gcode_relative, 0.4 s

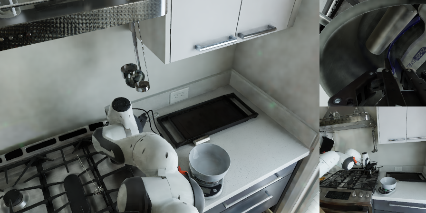R 849 217 86, 37 17 -91, -88 37 -29, 14. Camera -50 46 1035, 76 -3 -64, -4 -100 0

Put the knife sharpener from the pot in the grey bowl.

G91 G1 X1.9 Y1.3 Z-5.3 A0.0 B0.0 C0.0 S14.4
